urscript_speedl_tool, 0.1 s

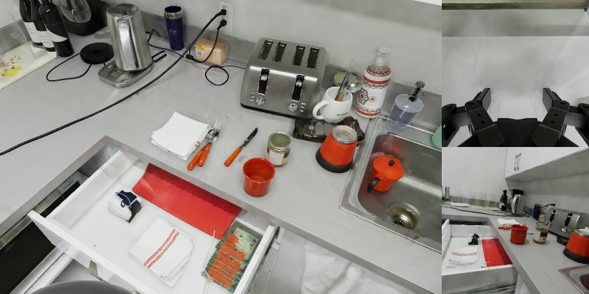R -146 860 195, 38 62 68, -87 0 49, 70. Camera 754, 1 73 68, 100 -1 0

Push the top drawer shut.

speedl(in_tool([0.011, -0.003, 0.022, 0.00, 0.00, 0.00]), a=5)
rq_move(45)
